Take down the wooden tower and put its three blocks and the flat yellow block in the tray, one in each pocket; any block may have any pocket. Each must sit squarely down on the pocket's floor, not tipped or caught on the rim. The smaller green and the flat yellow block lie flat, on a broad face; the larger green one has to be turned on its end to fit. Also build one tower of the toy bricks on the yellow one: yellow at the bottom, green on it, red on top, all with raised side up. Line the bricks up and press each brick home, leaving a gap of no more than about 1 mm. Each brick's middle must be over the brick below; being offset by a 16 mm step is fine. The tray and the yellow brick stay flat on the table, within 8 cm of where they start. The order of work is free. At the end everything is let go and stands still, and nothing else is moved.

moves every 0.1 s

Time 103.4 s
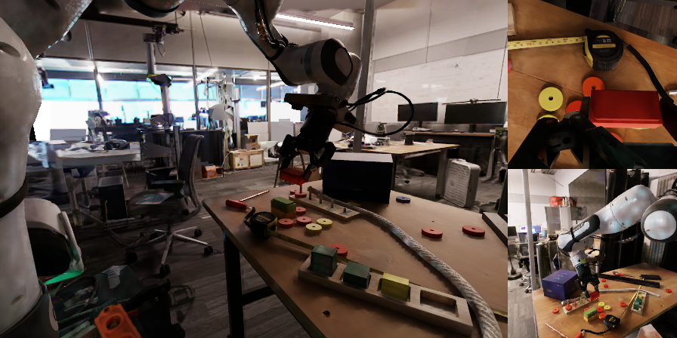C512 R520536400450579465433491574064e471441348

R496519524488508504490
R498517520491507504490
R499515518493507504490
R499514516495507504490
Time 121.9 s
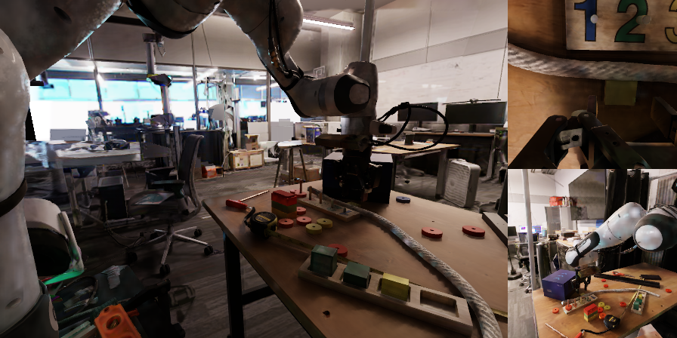C512 R567556416500600500447500585052e477447349

R502503501
R501500502
R500499502
R501498502
R501498502
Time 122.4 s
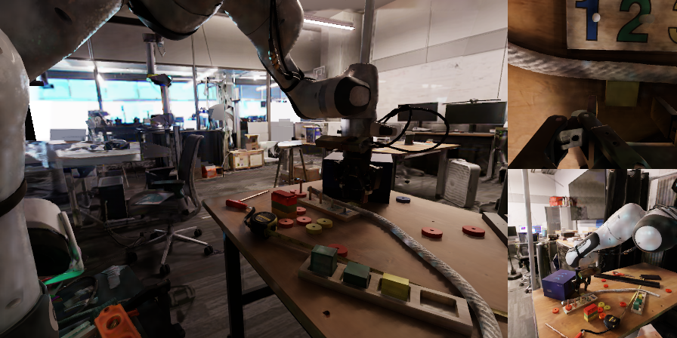C512 R568557416500600500446500584052e477448350

R501498501
hold
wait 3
R500504499
R500507499499501500500
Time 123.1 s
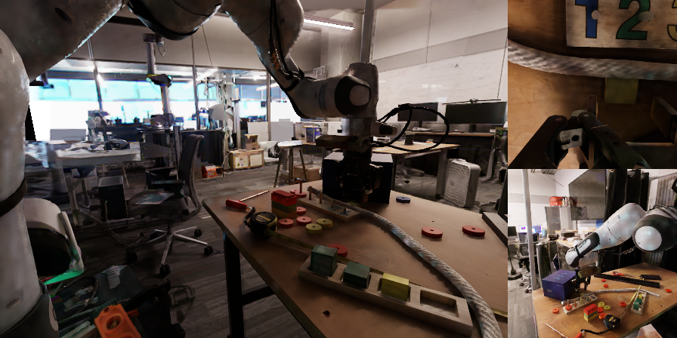C512 R568557416500600500446500584052e477448350

R500507499
R500509500500502500500
R500509500
R501508501
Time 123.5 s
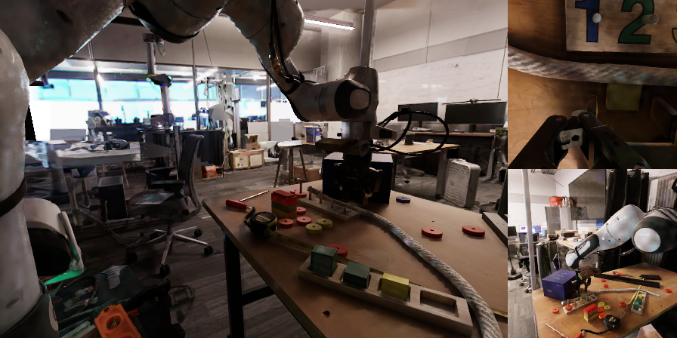C512 R567559416499600500446500584052e477449350

R501505501
R501503501
R501501502
R501500502
R501500502
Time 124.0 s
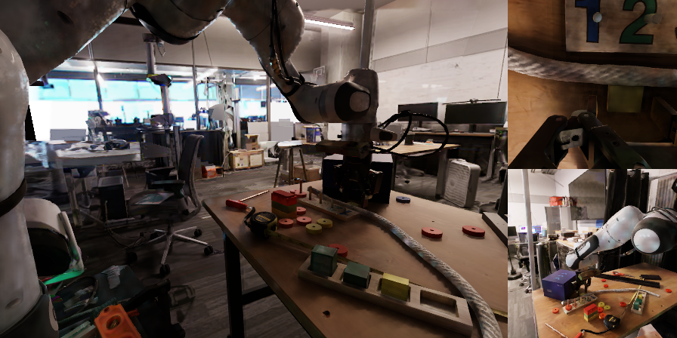C512 R568560416499600500446500584052e477449350

hold
hold
hold
hold
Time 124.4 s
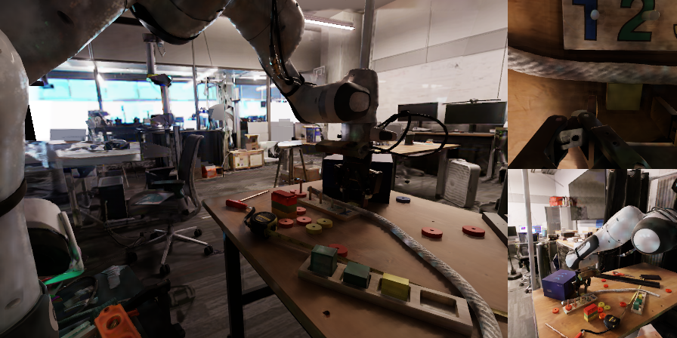C512 R568560416500600500447500585052e478449350

hold
hold
R500500499500501500460
R500500499500501500460
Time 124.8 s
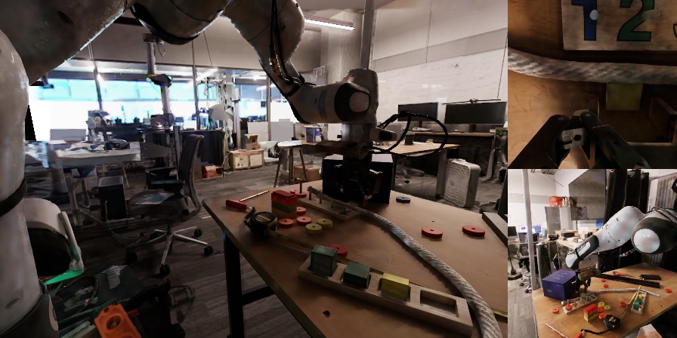C512 R568560416500600500448500585045e478449350

R500500499500500500460
R499500499500500500460
R499500499500500500467
R499500499500500500469
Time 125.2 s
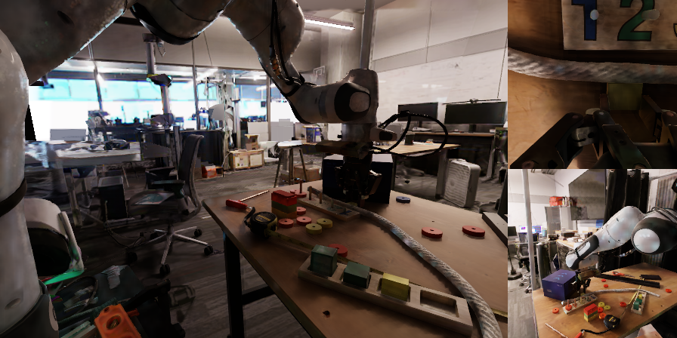C512 R568560416500600500448500585031e478449350

R499500499500500500469
R499500499500500500469
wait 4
R500499500
R501498500
R502490501
R503482502
R503467502
R503454501
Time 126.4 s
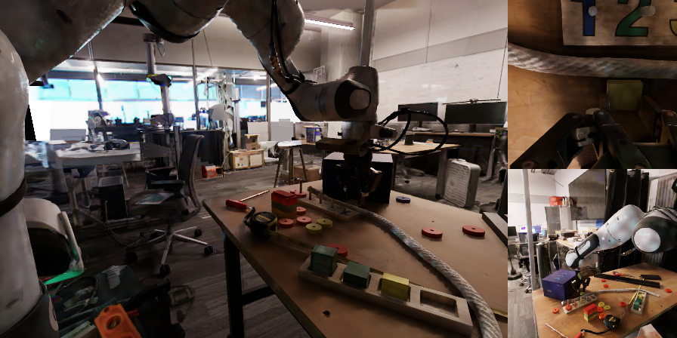C512 R569557417501600502448499585031e477448350

R501445499
R500441496
R500442492497502501490
R500445489496503501490
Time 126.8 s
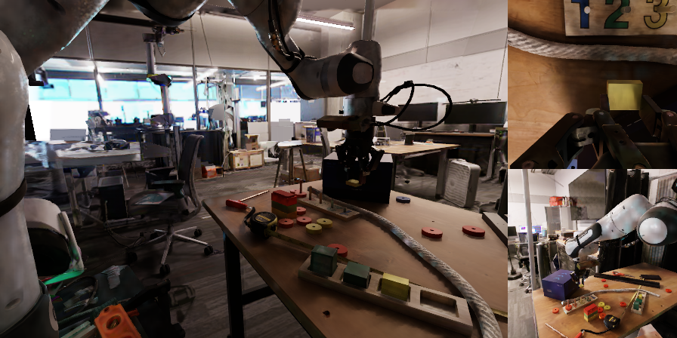C512 R569544418500600503448497586031e476443347

R499453478496507500490
R498461468496511500490
R495472457496514501490
R490480448496515501490
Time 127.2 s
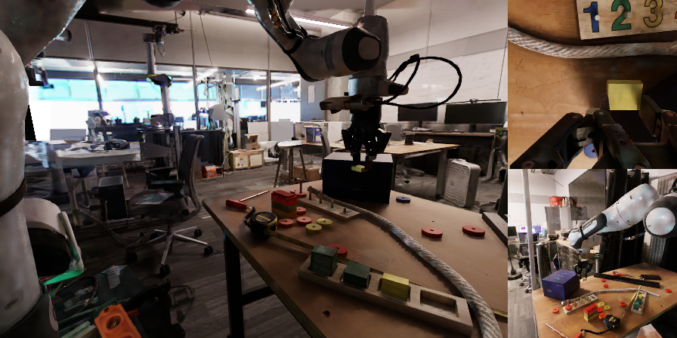C512 R570533413501600503456498590031e474438343

R487486444496515501490
R486489443497515501490
R486492444498515500490
R486494445498515500490
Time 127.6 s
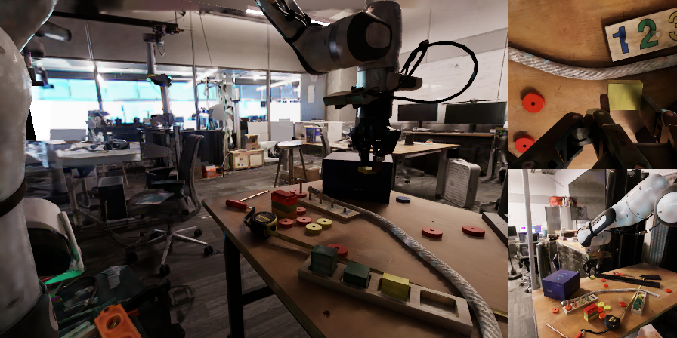C512 R569531396499600501473499596031e470430336

R486496445498515500490
R487497446499515499490
R488498447499515499490
R488499448499515499490
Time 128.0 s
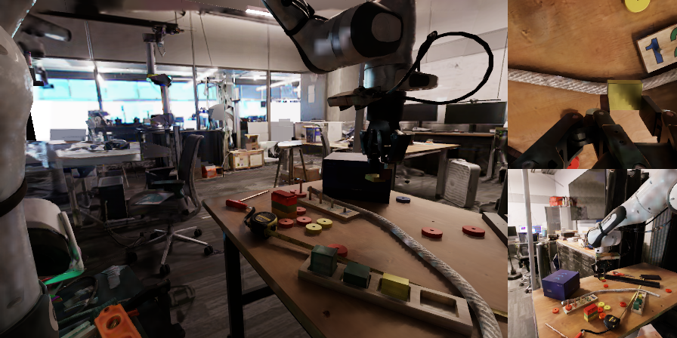C512 R567532383499600501486499599031e467425330

R488500448499515499490
R488500449499515499490
R489501449499515499490
R489501450499515499490
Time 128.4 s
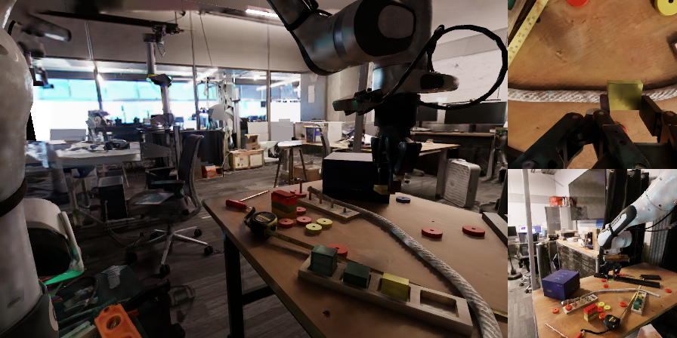C512 R564535367499600500504500600031e464420323

R490502450500516499490
R490503451500516499490
R491504451500515500490
R491504451500515500490
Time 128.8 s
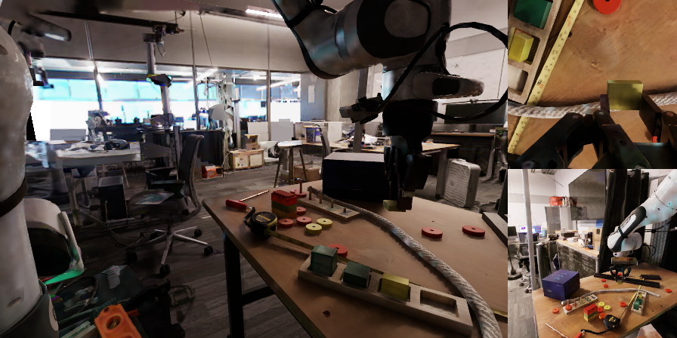C512 R562538355499600500518500598031e462418319

R493505451500515499490
R494506451500515499490
R494507452500515499490
R494508452500515499490
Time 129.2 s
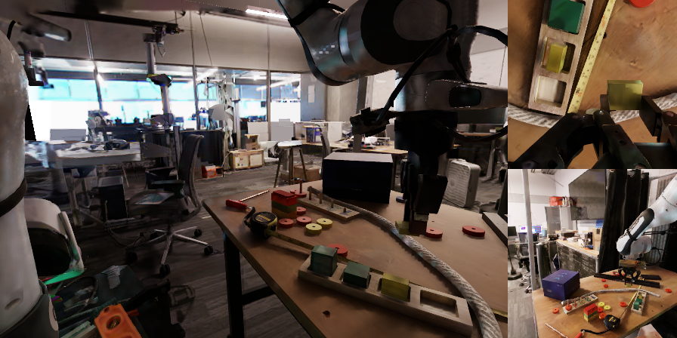C512 R560543339499600500535500594031e462416314

R495510453500516499490
R495510457500515499490
R497506468500511500490
R498506475500509500490
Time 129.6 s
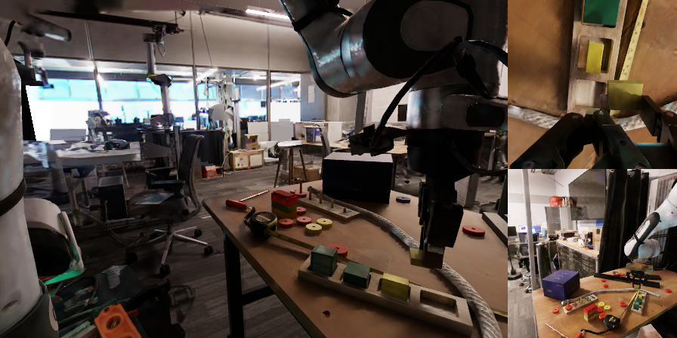C512 R558548327499600500547501588031e462416311

R500505481500508499490
R501506483500507499490
R502506485501507499490
R503505487501506500490
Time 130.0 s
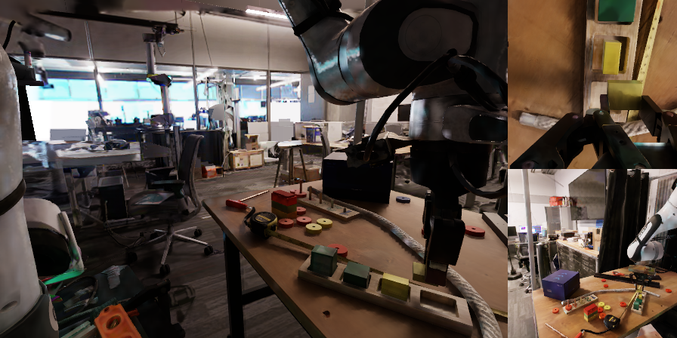C512 R557551323499600500552500585031e462416311

R505505488500505500490
R506505490500503499490
R506506492
R506507492500502499490
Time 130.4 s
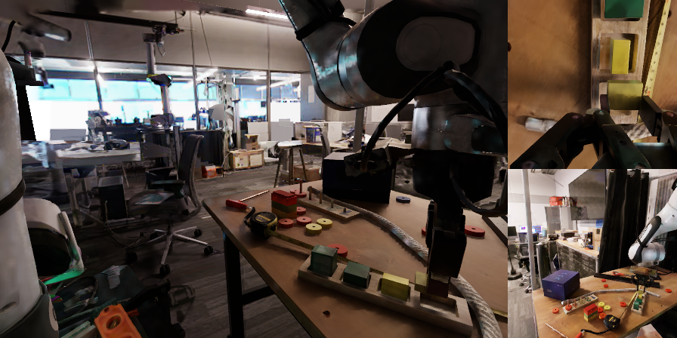C512 R556553321499600501556500583031e463416311

R506506493
R507503494
R507500496
R507499497
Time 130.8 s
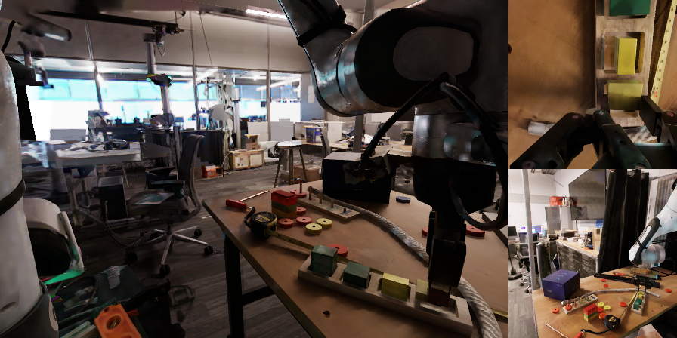C512 R556555319499600500557500582031e464417312

R507498498
R507497498
R506498499
R505498500
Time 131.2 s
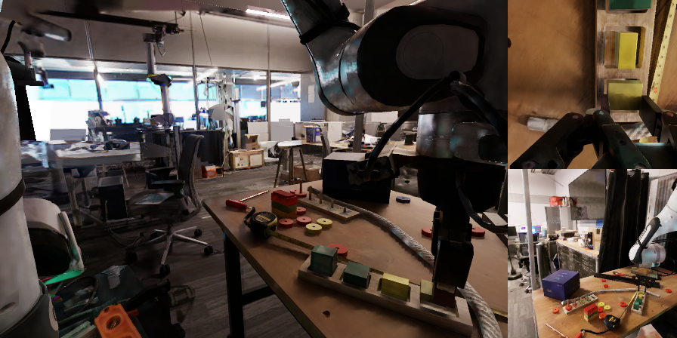C512 R557554319500600501556499583031e464417312

R503499501
hold
hold
hold
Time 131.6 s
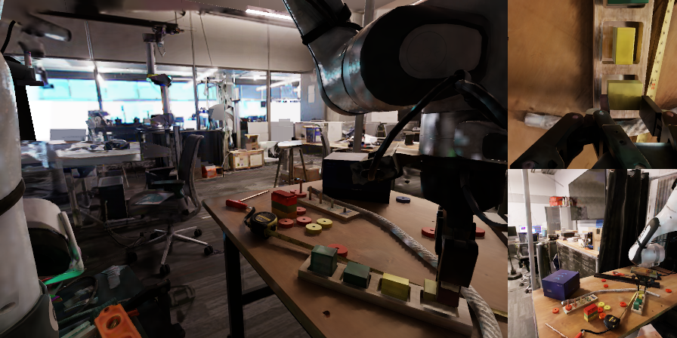C512 R558554319500600500556499583031e465417312

hold
hold
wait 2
R499500500
R500500499
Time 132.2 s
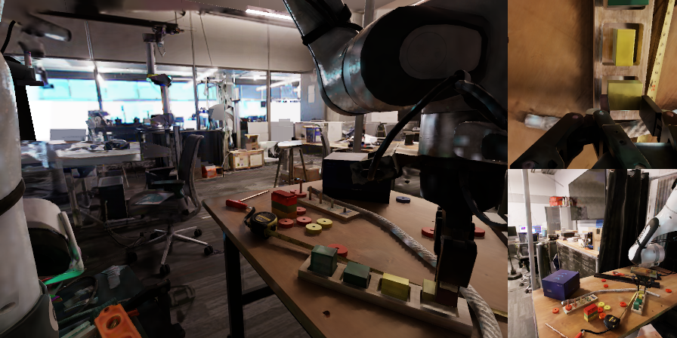C512 R558555319500600500556500583031e465417312

R501502498500499500490
R502503496
R502506496
R502508496
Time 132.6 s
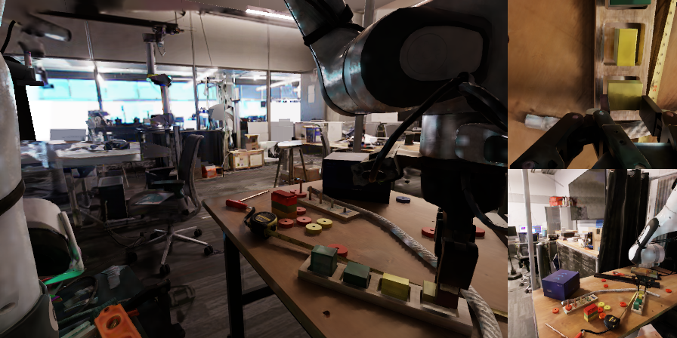C512 R558555319499600501556500583031e465417313

R502508497
R503507497
R503505498
R504503498
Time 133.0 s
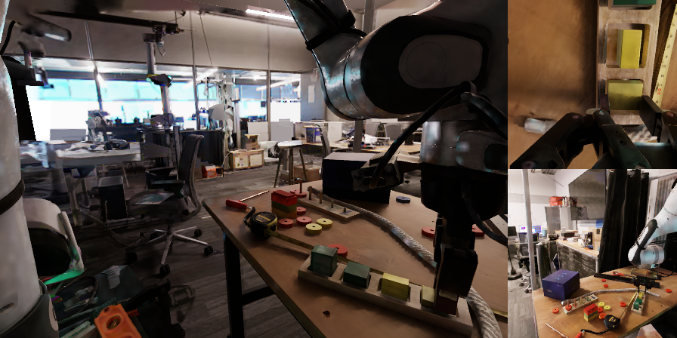C512 R557557318498600501556500583031e466418314

R504501498
R504501498
R503501498
R503501498
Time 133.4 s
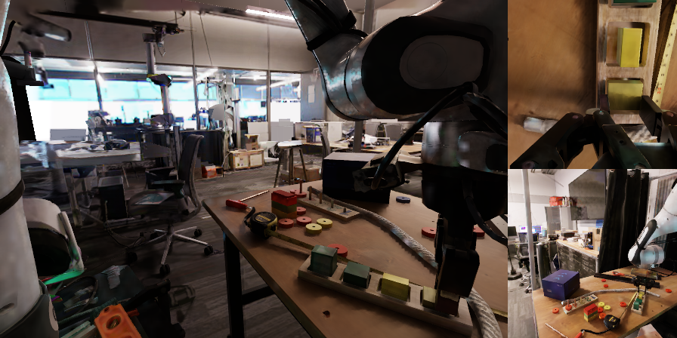C512 R558557318499600501555500583031e466418314

R503501499
R502501499
hold
hold
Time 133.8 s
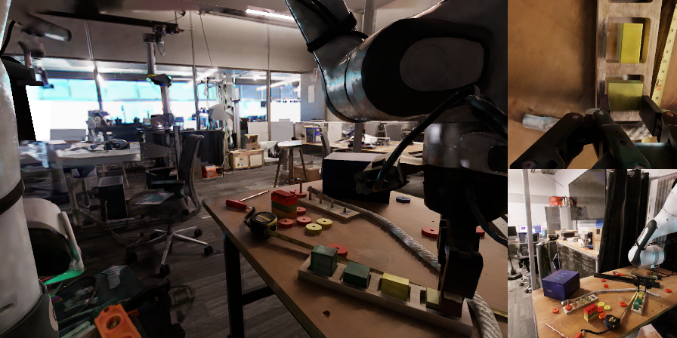C512 R559557318500600500555500583031e467418314

hold
hold
hold
R499500500500500500516
R499500500500500500516
